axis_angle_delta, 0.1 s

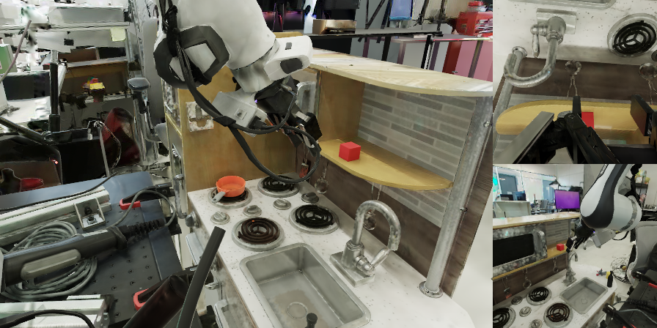R 612 58 286, 55 6 -83, -15 99 -3, 53. Camera 295 -485 534, 31 85 -42, 94 -34 0

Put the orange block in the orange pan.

position: 1.7 -0.6 0.5; rotation: 0.41 -0.19 -0.89 3.3; gripper: 5.2
